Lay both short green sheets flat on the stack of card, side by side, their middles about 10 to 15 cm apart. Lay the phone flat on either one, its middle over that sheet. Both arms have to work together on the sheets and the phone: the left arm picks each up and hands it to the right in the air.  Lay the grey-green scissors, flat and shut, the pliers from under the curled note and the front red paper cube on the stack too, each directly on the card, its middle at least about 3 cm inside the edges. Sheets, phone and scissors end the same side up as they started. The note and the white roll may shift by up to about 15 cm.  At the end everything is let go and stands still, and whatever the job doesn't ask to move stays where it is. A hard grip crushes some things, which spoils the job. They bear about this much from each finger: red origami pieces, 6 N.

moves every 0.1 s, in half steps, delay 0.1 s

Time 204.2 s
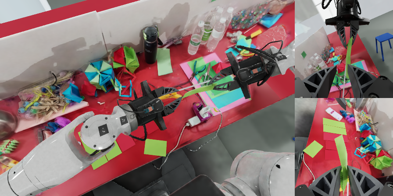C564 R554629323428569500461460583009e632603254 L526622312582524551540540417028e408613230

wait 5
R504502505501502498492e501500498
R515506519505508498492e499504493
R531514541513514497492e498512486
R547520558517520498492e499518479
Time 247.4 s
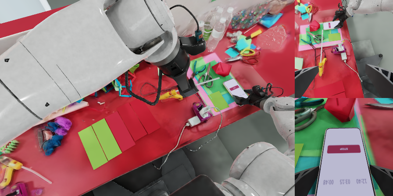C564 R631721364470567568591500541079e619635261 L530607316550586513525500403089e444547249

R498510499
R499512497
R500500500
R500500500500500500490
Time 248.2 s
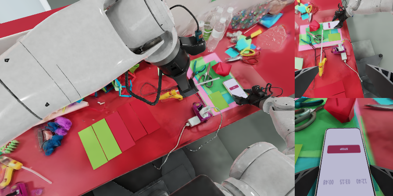C564 R631721364469566569591500541079e619635262 L530607316550586513525500403089e444547249

R501502498500500500511
R501502498500500500510
hold
hold
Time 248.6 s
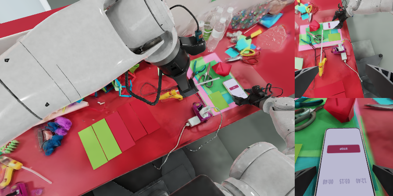C564 R631721364470566569591500541089e619635261 L530607316550586513525500403089e444547249

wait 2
R500484500
R501466498
R507434490
R509412482
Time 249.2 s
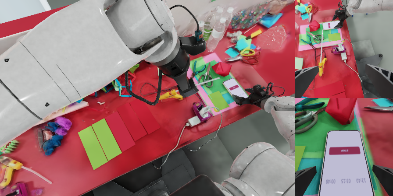C564 R631717363469566569591501540089e621633258 L530607316550586513525500403089e444547249

R513402475
R516400470
R514422473
R509444482
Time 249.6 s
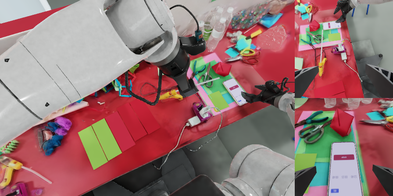C564 R634699358469566569591500541089e626624247 L530607316550586513525500403089e444547249

R505474491
R503490499
hold
hold
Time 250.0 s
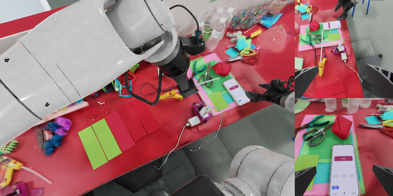C564 R635694356469566569591500541089e627622244 L530607316550586513525500403089e444547249

hold
hold
hold
hold
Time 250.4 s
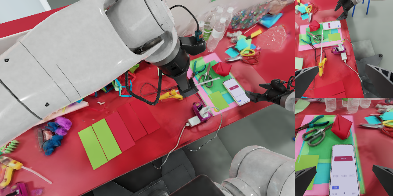C564 R635694356469566569591500541089e627622244 L530607316550586513525500403089e444547249

hold
hold
hold
hold
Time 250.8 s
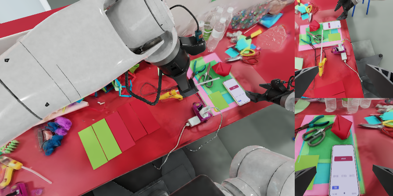C564 R635694356469566569591500541089e627622244 L530607316550586513525500403089e444547249

hold
hold
hold
hold
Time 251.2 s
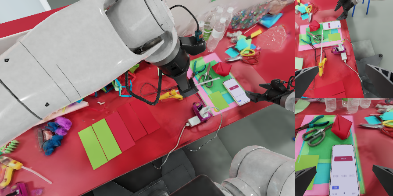C564 R635694356469566569591500541089e627622244 L530607316550586513525500403089e444547249

done
